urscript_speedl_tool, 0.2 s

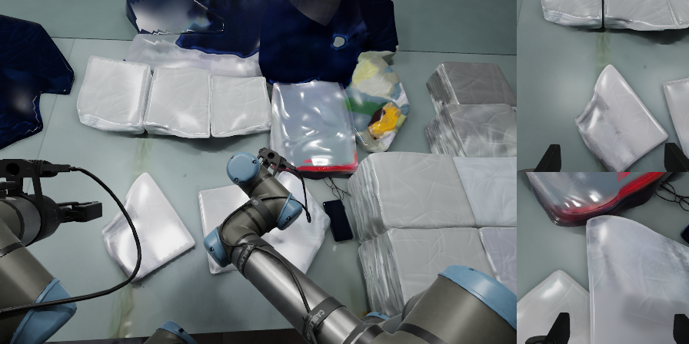R 118 897 394, 34 91 24, 81 -15 -56, 88. L -317 616 222, -2 88 48, 100 -1 5, 87. Camera 1051, 8 89 46, 100 -9 0

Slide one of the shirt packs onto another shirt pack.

speedl(in_tool([-0.039, -0.040, 0.042, -0.06, 0.05, 0.10]), a=5) # right
rq_move(0) # right
speedl(in_tool([0.000, 0.000, 0.000, 0.00, 0.00, 0.00]), a=5) # left
rq_move(1) # left
